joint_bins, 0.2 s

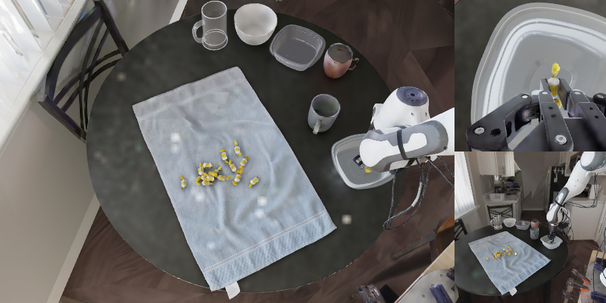R joints -36 32 6 -128 -4 158 -21, 458 -257 36, -2 2 -100, 9 100 2, 14. Camera 329 394 1116, 35 -29 -89, -64 -77 0

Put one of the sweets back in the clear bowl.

128 128 128 129 128 127 128 127
